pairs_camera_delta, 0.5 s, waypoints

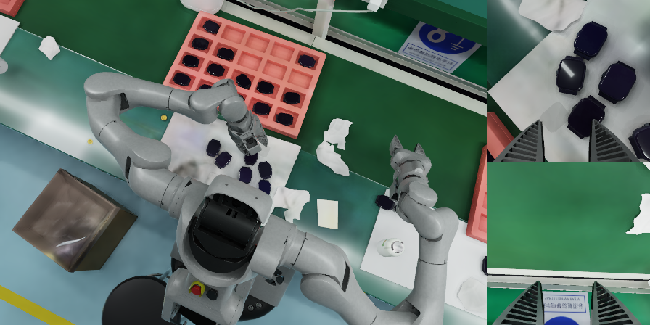R 502 -58 1264, 26 -48 84, -93 -35 9, 61. L 40 -51 1381, 24 35 91, -89 45 7, 58. Camera 1392, -1 -24 -97

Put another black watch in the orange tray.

R: position x=-1 y=+1 z=+1 rotation rx=-0.2 ry=+0.0 rz=+0.0 grip=+1 | L: position x=+0 y=+11 z=-6 rotation rx=+17.4 ry=+0.4 rz=+25.5 grip=+1
